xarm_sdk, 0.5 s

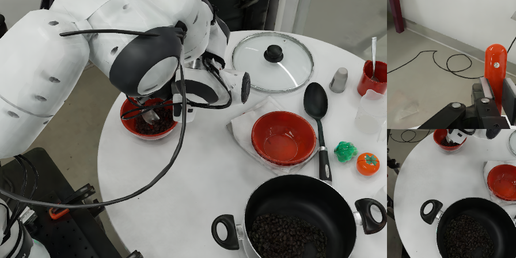R 449 281 129, -44 82 -37, 88 47 -1, 15. Camera 68 -480 1072, 36 46 -81, 79 -62 0
arm.set_servo_cartesian([448.7, 281.2, 128.8, -178.4, -68.0, 116.6])
arm.set_gripper_position(147)

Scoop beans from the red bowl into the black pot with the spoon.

arm.set_servo_cartesian([446.5, 268.8, 110.1, -179.2, -54.1, 117.0])
arm.set_gripper_position(0)
